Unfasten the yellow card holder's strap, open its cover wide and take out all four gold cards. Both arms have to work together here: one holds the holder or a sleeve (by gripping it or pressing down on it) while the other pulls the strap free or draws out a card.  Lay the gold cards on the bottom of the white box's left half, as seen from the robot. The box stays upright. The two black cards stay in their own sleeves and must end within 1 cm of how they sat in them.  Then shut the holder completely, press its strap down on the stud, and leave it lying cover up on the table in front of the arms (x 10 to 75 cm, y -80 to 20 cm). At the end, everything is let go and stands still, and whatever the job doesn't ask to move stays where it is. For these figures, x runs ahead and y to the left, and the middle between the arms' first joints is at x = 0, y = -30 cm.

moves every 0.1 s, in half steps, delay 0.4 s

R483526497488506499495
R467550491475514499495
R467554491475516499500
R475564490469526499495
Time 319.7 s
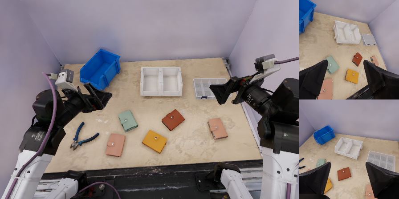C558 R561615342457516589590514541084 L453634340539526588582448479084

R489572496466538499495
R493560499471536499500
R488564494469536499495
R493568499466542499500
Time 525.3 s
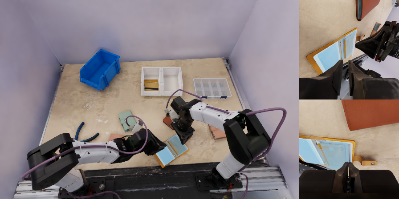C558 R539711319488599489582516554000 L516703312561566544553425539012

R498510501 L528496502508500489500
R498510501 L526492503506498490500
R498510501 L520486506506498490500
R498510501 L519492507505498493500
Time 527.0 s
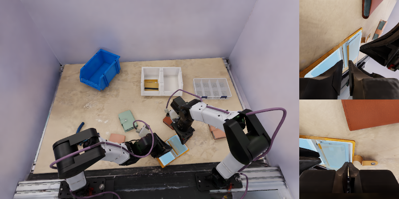C558 R539711319488599489582516554000 L523711312564563544552422535012

R498510501 L503496501
R498510501 L501496502
R498510501
R498510501
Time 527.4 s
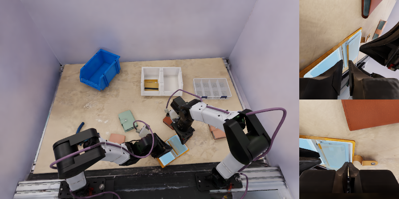C558 R539711319488599489582516554000 L523711312564562545551422535012

R497510499
R497510499 L504500503
R495510498 L506502504
R495510498 L509504505
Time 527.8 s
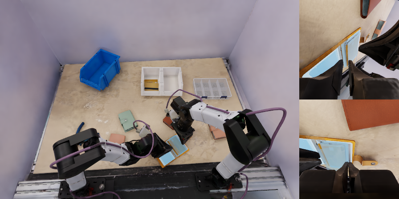C558 R539711319488599489582516554000 L524711312565562545551421535012

R495510498 L510506506
R495510498 L511506508
R495510498 L511506508
R495510498 L508502507
R495510498 L504502505
R496510500
R495510498
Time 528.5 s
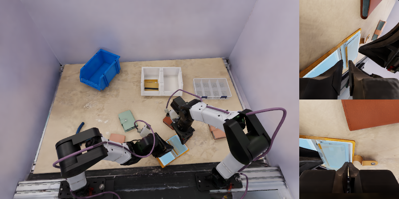C558 R539711319488599489582516554000 L525712313565562545551421535012

R495510498
R495510498
R495510498
R495510498
R495510498
R495510498
R495510498
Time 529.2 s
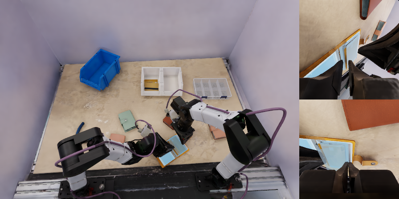C558 R539711319488599489582516554000 L526712313565562545551421535012

R495510498
R495510498
R495510498
R495510498
R495510498
R495510498
R495510498 L500502500500500500488
R495510498 L500502500500500500488
R495510498 L500502500500500500494
R496510500
R495510498
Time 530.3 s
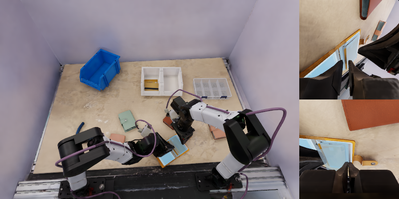C558 R539711319488599489582516554000 L526712313565562545551421535009

R495510498
R495510498
R495510498
R495510498
R495510498
R495510498
R495510498
R495510498
R495510498
R495510498
R495510498
R495510498
R495510498
R495510498
R495510498 L496500497
R495512498 L491500495
R495512498 L488500493
R495512498 L485500492
R495512498 L481500489
R495512498 L478500486
R495512498 L479500488
R495508498 L479500488
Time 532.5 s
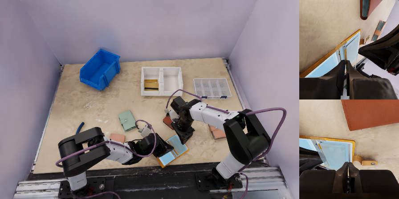C558 R539712319488599489582516554000 L526712313565561545551421535001

R496506497 L482500491
R496506497 L482500491
R496506497 L482500491
R496506497 L482500491
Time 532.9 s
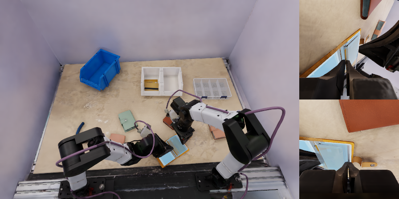C558 R539712320488599490583516554000 L525712313566560545549420534001

R496504497 L485500492
R496504497 L490500494
R496506497 L496500497
R496504497
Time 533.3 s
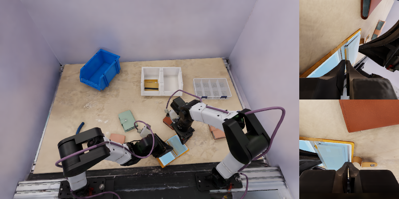C558 R539712320488599490583516554000 L525712312566560545549420534001

R496506497
R496506497
R496506497
R496506497
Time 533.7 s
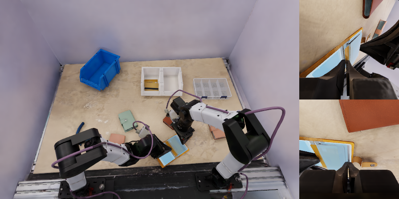C558 R539712320488599490583516554000 L523712312565561545550421535001

R496506497
R496508497 L500502500500500500514
R496510497 L500500500500500500513
R497512499 L500502500500500500511
R499514498 L497506499
R499514498 L500506500
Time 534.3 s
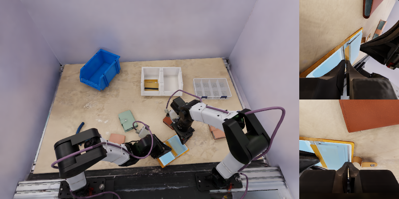C558 R539712320488599490583516554000 L523712311565562545551421535001

R499514498 L503506501
R499514498 L504508503
R499514498 L506508504
R499514498 L506508504
R499514498 L506508504
R499514498 L506508504
R499514498 L504508505
R499514498 L504506503
R499514498 L503504501
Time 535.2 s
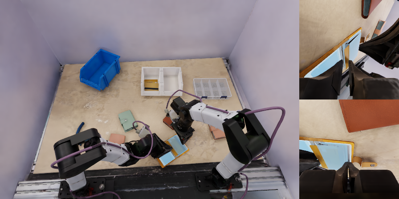C558 R539712320488599490583516554000 L523711312565561545550421535012

R499514498 L500504500
R499514498
R499514498
R499514498
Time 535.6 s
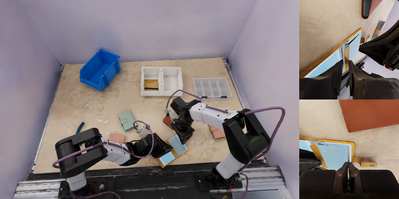C558 R539712320488599490583516554000 L524712312565561545550421535012

R499514498
R499514498
R499514498
R499514498
R499514498
R499514498 L497502499499500503495
R499514498 L497502499499500503495
R499514498 L497500499501500502493
R499514498 L500496500500500500495
R499514498 L500496500500500500495
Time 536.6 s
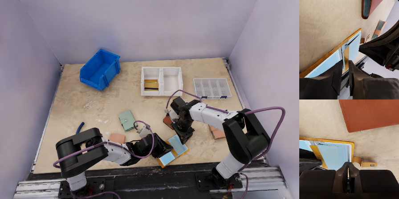C558 R539712320488599490583516554000 L524712312565561545550421535012

R499514498
R499514498
R499514498
R499514498 L494496496500500500504
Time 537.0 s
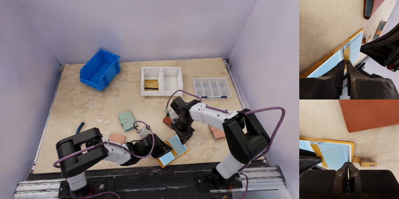C558 R539712320488599490583516554000 L524713312564562545551422536004

R499514498 L490496494
R499514498 L484496490
R499514498 L480496485
R499514498 L480496485
R499514498 L480496485
R499514498 L480498485
R499514498 L480498485
R499514498 L483500488
R499514498 L487502491
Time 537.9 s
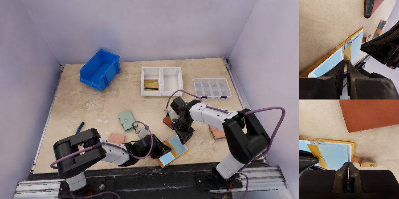C558 R539712320488599490583516554000 L523712311565562545551422536004

R499514498 L489504492
R499514498 L489504492
R499514498 L489504492
R499514498 L490504494
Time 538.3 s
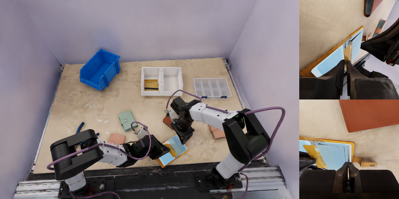C558 R539712320488599490583516554000 L521711310565562545550421535003

R499514498 L493504495
R499514498 L496504497
R499514498 L497504499
R499514498 L497504499
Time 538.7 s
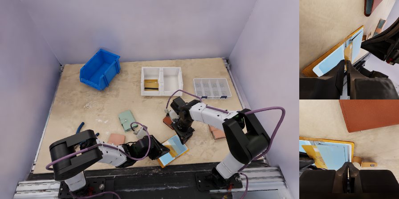C558 R539712320488599490583516554000 L521711310565561545550421535003

R499514498 L497504499
R499514498 L497504499
R499514498
R499514498 L497504499
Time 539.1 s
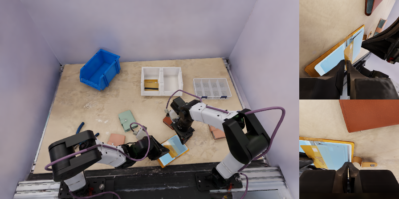C558 R539712320488599490583516554000 L520711309565561545550421535003

R499514498
R499514498
R499514498
R499514498
R499514498 L485500492
R499514498 L472496483
R499514498 L457488476
R499514498 L453480476499498503500
R499514498 L447444496498490505500
R499514498 L444408518496484506500
R499514498 L439378536494476505500
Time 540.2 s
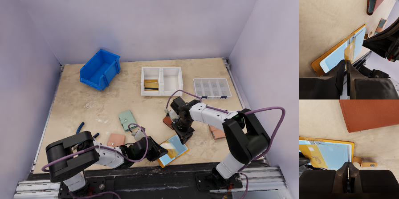C558 R539712320488599490583516554000 L517711308565562545550421536003

R499514498 L438366547492472506500
R499514498 L437378572490466507500
R499514498 L431396584489462510500
R499514498 L437430590489462510500
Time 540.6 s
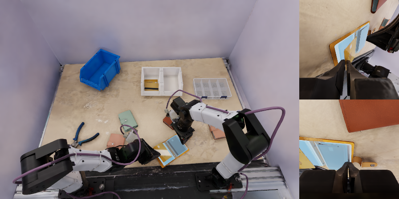C558 R539712320488599490583516554000 L508705304560566545554425539003

R499514498 L448448591492466506500
R499514498 L464454591496468500500
R499514498 L477454600500470496500
R499514498 L485450607503470492500
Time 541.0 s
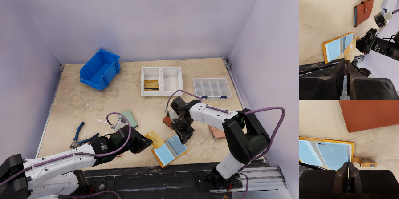C558 R539712320488599490583516554000 L498688314550570551550429549003

R499514498 L490444613506470490500
R497514499 L499442618508470489500
R499514498 L505444622510472489500
R499514498 L509446624510472489500
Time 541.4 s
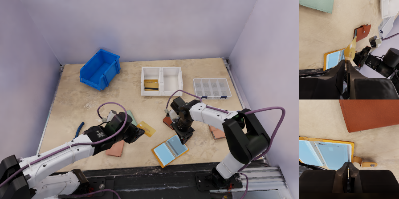C558 R539712320488599490583516554000 L489686325536576554545435561003

R499514498 L513452625513472489500
R499514498 L518452626513472489500
R499514498 L523452627515474489500
R499514498 L523454631515474489500
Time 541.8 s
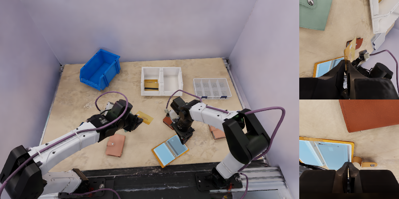C558 R539712320488599490583516554000 L487683338528577557538437568003

R499514498 L521454632515474489500
R499514498 L520456630515474489500
R497514499 L522458629515474490500
R499514498 L519462628514472491500
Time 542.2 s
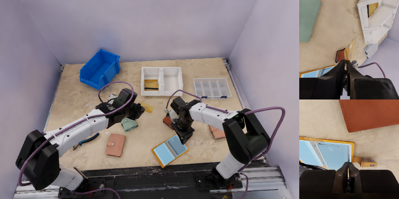C558 R539712320488599490583516554000 L489683352522578559531437571003

R499514498 L519466628514472491500
R499514498 L517474627509472491500
R499514498 L510484624507472492500
R499514498 L509488616505474493500
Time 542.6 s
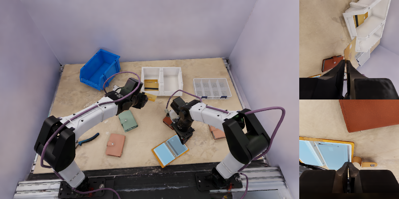C558 R539712320488599490583516554000 L493682367516577562524436573003

R499514498 L502488592505478493500
R499514498 L500488580504480494500
R499514498 L499486572504482494500
R499514498 L500482573505482493500
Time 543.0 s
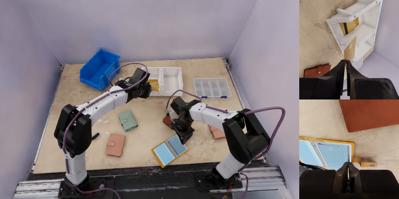C558 R539712320488599490583516554000 L497683382510577563517436575003

R499514498 L497488568506484495500
R497514499 L493490559506484495500
R499514498 L493486554506486495500
R499514498 L492482553508486494500
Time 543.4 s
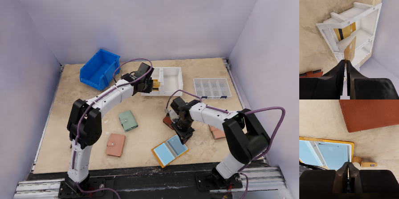C558 R539712320488599490583516554000 L499685390506579561512438578003

R499514498 L495478554508488494500
R499514498 L495480554510488493500
R499514498 L495482554508488494500
R499514498 L491482546510490493500
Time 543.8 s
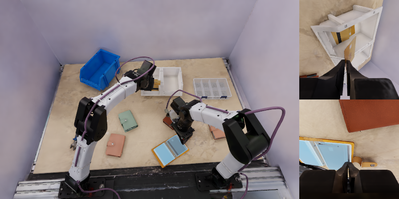C558 R539712320488599490583516554000 L500687394503580560510440580003

R499514498 L491480542510490493500
R499514498 L489478536510492493500
R499514498 L489476536510492493500
R499514498 L491476537513492494500
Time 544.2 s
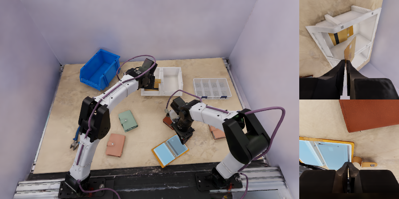C558 R539712320488599490583516554000 L501688396502581559508441580003

R499514498 L491474537513492494500
R499514498 L494476534513494494500
R499514498 L498480528510496493500
R499514498 L502488519507498497500
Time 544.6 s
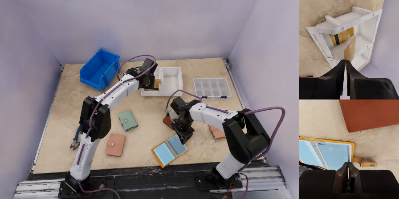C558 R539712320488599490583516554000 L500688397501581558508442581003

R499514498 L506494508
R497514499 L507498501
R499514498 L505502496
R499514498 L505502496
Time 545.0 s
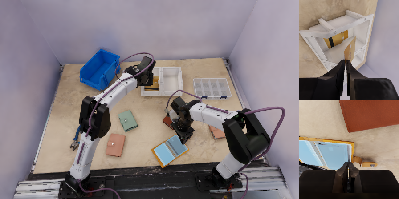C558 R539712320488599490583516554000 L499686401501579562504438579003

R499514498 L504502494
R497514499 L502502495
R499514498 L502502495
R499514498 L500502496
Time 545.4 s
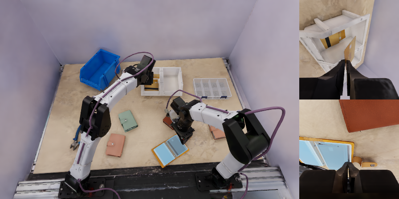C558 R539712320488599490583516554000 L499685402501578563503437578003

R499514498 L498502496
R499514498 L499502498
R499514498 L499502498
R499514498
R499514498 L496526500489500501490
R497514499 L493548503480500501497
R499514498 L493568503473500500498
R499514498 L494578501469500499498
R499514498 L488564494472500498498
R499514498 L486566485476502500498
R499514498 L483574475478502504498
R499514498 L485582474478502506498
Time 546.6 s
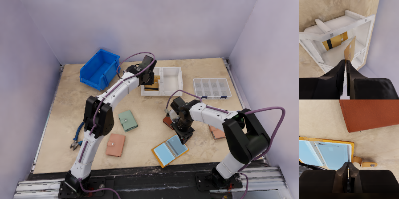C558 R539712320488599490583516554000 L500689404501580560503440580002

R499514498 L482584471477502507498
R497514499 L480586467476504509498
R499514498 L478590464474504510498
R499514498 L477588460472506511498
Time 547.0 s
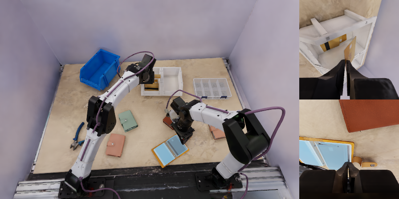C558 R539712320488599490583516554000 L501691406503581559500441581002

R499514498 L475592457471506514498
R499514498 L474596455469506515498
R499514498 L473596453469506515498
R499514498 L473594453468506516514
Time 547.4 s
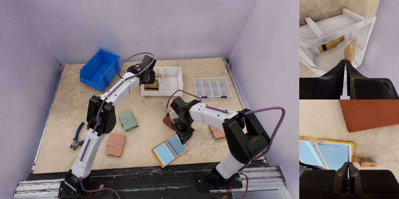C558 R539712320488599490583516554000 L502692408505579561497439579002

R499514498 L471592454468506516510
R499514498 L472586456468506516508
R499514498 L483558473477506509500
R499514498 L488530484487506504500
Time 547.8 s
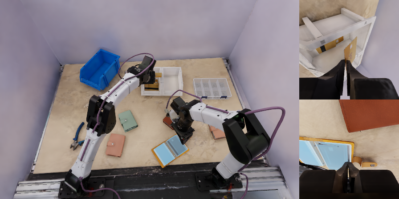C558 R539712320488599490583516554000 L502692409505578562497438578003

R499514498 L493514490492504502500
R499514498 L495508494494504501500
R499514498 L495508494496504500500
R499514498 L496506495496504500500
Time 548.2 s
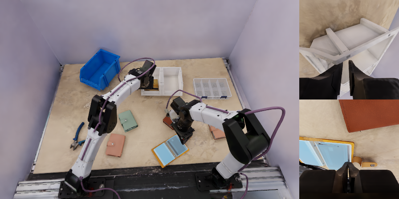C558 R539712320488599490583516554000 L499703404500585552501448585013

R499514498 L496504497
R499514498 L498504496
R499514498 L501504497
R499514498 L503502496
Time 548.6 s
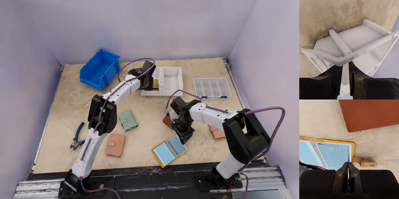C558 R539712320488599490583516554000 L499704403500586551502449586013

R499514498 L501502497
R499514498
R499514498
R499514498
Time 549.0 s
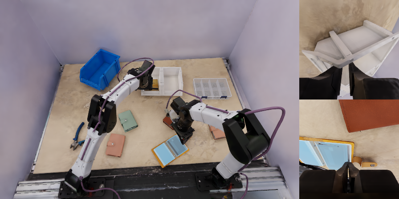C558 R539712320488599490583516554000 L498704403501587550503450587013

R499514498
R499514498 L501490497
R499514498 L502478495
R499514498 L501444493508500498500
R499514498 L504412494517500499500
R497514499 L505376493530500497500
R499514498 L506334499542500495500
R499514498 L509340509541500494500
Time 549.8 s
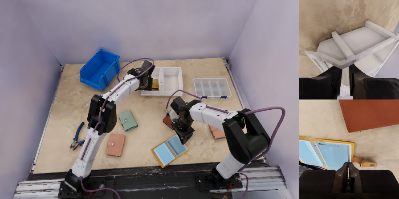C558 R539712320488599490583516554000 L498705402500587548503452587013

R499514498 L517366516537500493500
R497514499 L515412517526498494500
R499514498 L508452512517498499500
R499514498 L506462508513498498500
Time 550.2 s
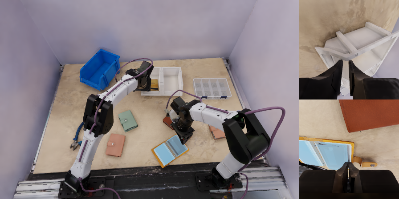C558 R539712320488599490583516554000 L495698399499586551504449586013

R499514498 L508462507513498498500
R499514498 L508460507513500498500
R499514498 L507464505510500497500
R499514498 L504466503507500497500
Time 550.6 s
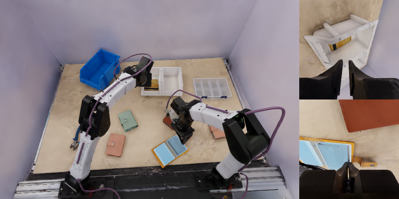C558 R539712320488599490583516554000 L496689400500581558503442581013

R499514498 L499474503
R499514498 L498486501
R499514498
R499514498 L498506501
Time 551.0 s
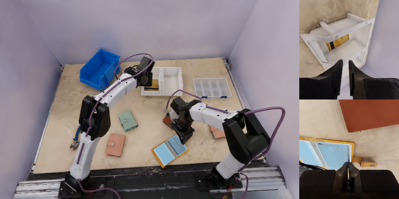C558 R539712320488599490583516554000 L498687401500579561503439579013

R499514498 L498508501
R499514498 L498508501
R499514498 L498508501
R499514498 L498508501
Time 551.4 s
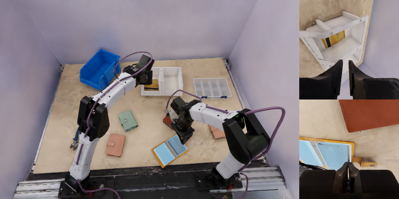C558 R539712320488599490583516554000 L498684401501578563502437577013

R497514499 L500508500
R499514498 L500508500
R499514498 L502508499
R499514498 L500508500
R499514498 L503500470503508501500
R499514498 L505492442504514500500
R499514498 L506480415509520500500
R499514498 L518452440515518495500
R499514498 L526436443519522489500
R497514499 L523450442517524490500
R499514498 L509480418508528494500
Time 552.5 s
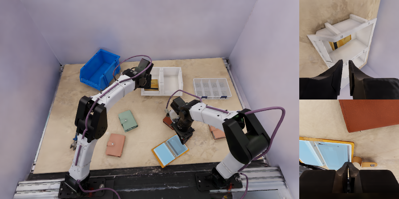C558 R539712320488599490583516554000 L495689396500580560506440580013

R499514498 L510486438505524496500
R499514498 L515484438504526494504
R499514498 L513486434504528494500
R499514498 L506502411498530496500
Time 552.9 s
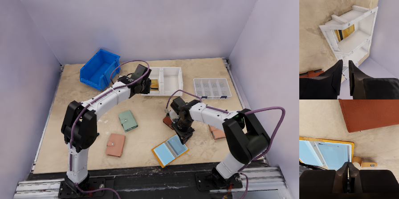C558 R539712320488599490583516554000 L496683385507577564512436576013

R497514499 L508498429498524496500
R499514498 L512492432500526496500
R499514498 L510496429500528496500
R499514498 L503510408496532497500
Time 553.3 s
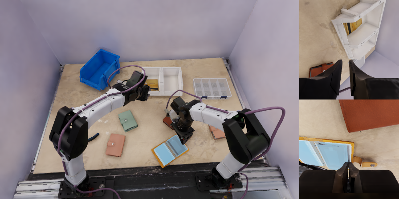C558 R539712320488599490583516554000 L495684375513577562520437575015

R499514498 L507504426496526497500
R499514498 L512500428498526496506
R499514498 L515504424496528497506
R499514498 L509520403494532501500
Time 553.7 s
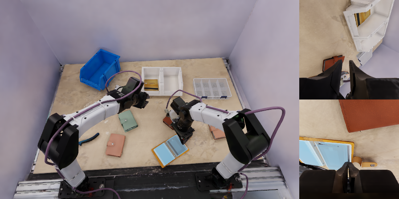C558 R539712320488599490583516554000 L494684364520579559529438573015

R499514498 L508514425494526501500
R499514498 L510516424494526501500
R499514498 L513520421492526502500
R499514498 L512534401487530506500
